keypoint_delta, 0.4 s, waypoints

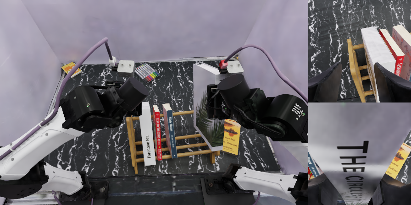R 190 492 319, -12 61 78, 99 0 15, 40. L -93 492 333, 7 58 81, 100 0 -8, 50. Camera 830, -1 83 56, 100 2 0

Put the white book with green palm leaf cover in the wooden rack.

R497552514519530478497530473 L500500500496500500505500500
